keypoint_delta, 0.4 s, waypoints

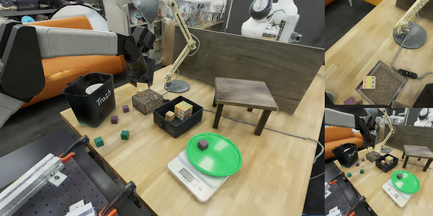R -84 335 616, 7 70 71, 99 3 -12, 53. Camera 473, 0 59 81, 100 0 0

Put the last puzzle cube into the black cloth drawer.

R492509513489503491481503505
